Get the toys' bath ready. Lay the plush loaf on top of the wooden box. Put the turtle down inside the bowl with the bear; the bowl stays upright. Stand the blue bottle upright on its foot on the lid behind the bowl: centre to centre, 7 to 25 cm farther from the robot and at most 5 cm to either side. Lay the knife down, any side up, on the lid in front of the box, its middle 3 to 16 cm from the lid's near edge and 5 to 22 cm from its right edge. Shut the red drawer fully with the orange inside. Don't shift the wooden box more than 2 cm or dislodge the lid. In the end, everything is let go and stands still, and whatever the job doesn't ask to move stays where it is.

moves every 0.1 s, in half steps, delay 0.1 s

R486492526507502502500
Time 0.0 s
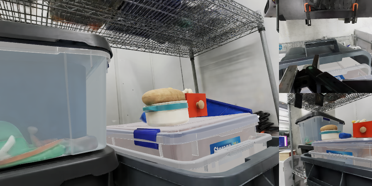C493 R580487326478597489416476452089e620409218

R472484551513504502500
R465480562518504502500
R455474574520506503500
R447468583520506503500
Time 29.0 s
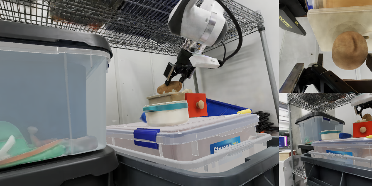C493 R540470437464566566413501451076e583427280

R520490420495550504500
R518506425496552506500
R518514432496552506500
R516516434498552507482
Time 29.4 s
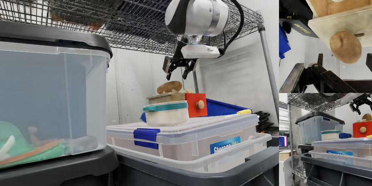C493 R542466429484567572403502476076e580422270

R515516435498552507482
R513518436498552507485
R513522436498552507494
R513526438496554506500
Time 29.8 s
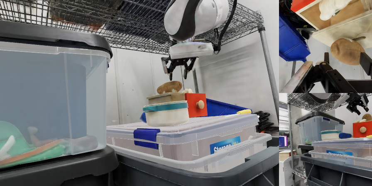C493 R543467422503565576400501503058e575420263

R515528441495556504500
R513528442494556502482
R514524444494556502482
R512518447494558500485
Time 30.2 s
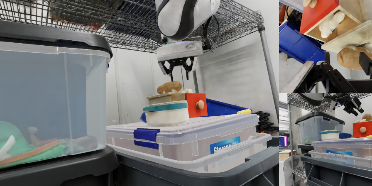C493 R543470413521566572405498530050e568421257

R512510447494558500495
R512506462495542498500
R509506465496538499500
R511508466492538501500
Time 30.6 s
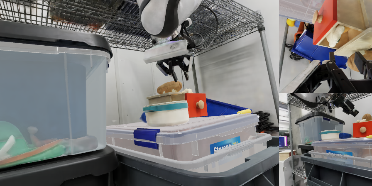C493 R543471407538567564415498553040e561424254

R510510464491536503500
R507514474491532505500
R509522484491526505500
R512528493489524506500
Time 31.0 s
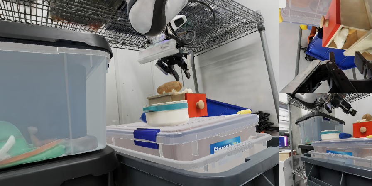C493 R544470403548567556424498566040e558427255

R516532498489524506500
R513534500488522507500
R506532498489516506500
R501526497489510506500
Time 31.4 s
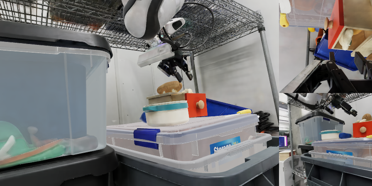C493 R546472403553568551432498573040e555430258

R498522494489506506500
R497520491489504506500
R497520491490504508500
R498520490488504509500
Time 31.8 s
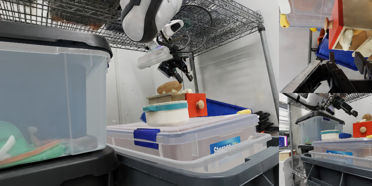C493 R546473403554568549434499575040e554432259

R500516494492502507500
R501510496493500505500
R499504496
R499502496
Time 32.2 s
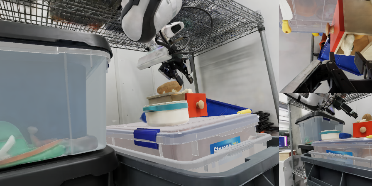C493 R546475403553571546435499576040e554432261

R499498496
hold
hold
hold
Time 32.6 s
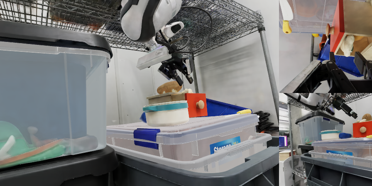C493 R546475403553571546435500576040e554433261

hold
hold
hold
hold
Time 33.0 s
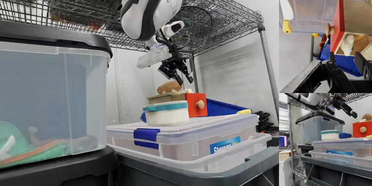C493 R546475403553572546435500576040e554432261

R499504498
R499504498
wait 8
R500508517
R499514532
R497516539
R502516542
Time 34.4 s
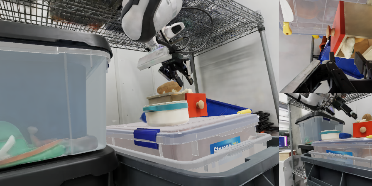C493 R546477403552573545435500576040e555432261

R505516543
R506516538505496496500
R503514537505496496500
R502514535505496496500
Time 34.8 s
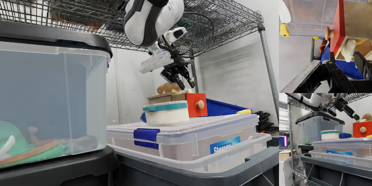C493 R548479405552573544435501576040e555434264

R504516535503496497500
R504516535504496499500
R504514535506496498500
R503510531506496498500
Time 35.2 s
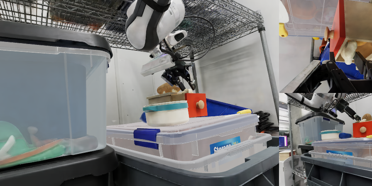C493 R549481407553573544435501576040e555434265

R500508528504496499500
R498508524
R498506524
R498504524504496499500
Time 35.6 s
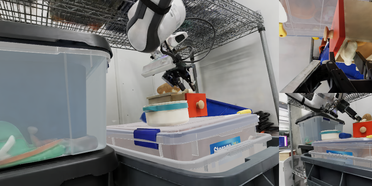C493 R549482407553573544435501576040e554435265

R498504524504496499500
R497504520
R497502516
R497498510
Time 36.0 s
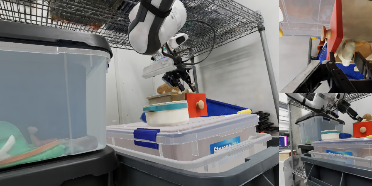C493 R550483409552572545434500575040e554436266

R496496506
R497494503
R498496501
hold
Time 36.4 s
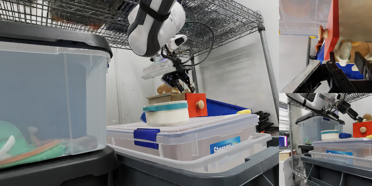C493 R549483411552572546434500575040e554437267

hold
R503500497
R502500495
R501500496
R501500496
R501500496
R501500496
R501500496
R501500496500500500476
R501500496500500500476
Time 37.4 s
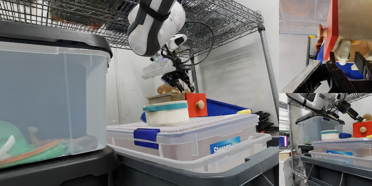C493 R549482411552572546434500575039e554437267

R501500496500500500479
R501500496500500500488
R501500496
R501500496
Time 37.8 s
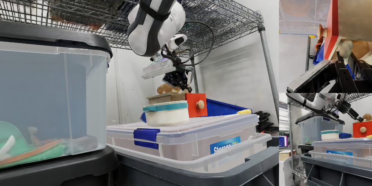C493 R549482411552572546434500575016e554437267

R501488496
R501476496
R501458496
R503444497
R504450499
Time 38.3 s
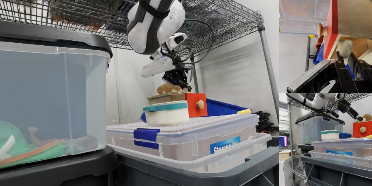C493 R549480411552572546434499575016e554436267

R504464501
R507480502
R508490504
R508492504
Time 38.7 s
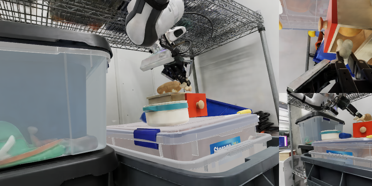C493 R548476410551572546433499575016e555435267

R507492506
R506492504
R504494505
R503496503
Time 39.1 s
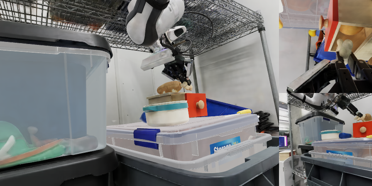C493 R549475410551572546434499575016e555435267

hold
hold
hold
hold
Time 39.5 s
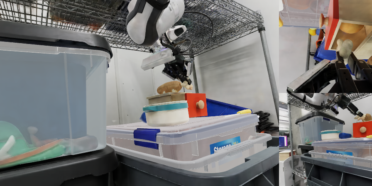C493 R549475410552572546434500575016e555435267

R481496477499492498500
R464488454500480500500
R463488450500480500500
R454500432498474505500
R452514422497468510500
